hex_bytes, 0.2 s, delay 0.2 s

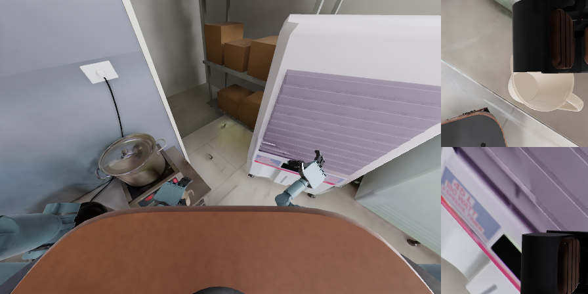R 457 620 398, -20 71 68, -97 -7 -22, 145, tips -79 -43 124, -125 -204 92, -101 -217 86, -14 -81 62, 5 -92 53. L -217 687 210, -12 97 -22, -16 20 97, 146, tips -81 47 121, -118 210 87, -92 223 82, -12 82 61, 8 92 53. Base. Camera 930, -1 77 64, 100 1 0

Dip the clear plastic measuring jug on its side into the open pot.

8008008008008008000088008008008008008008008008008008008008008008008228227E37B283A80C008800800800800800800800800800800800800800800800800800800
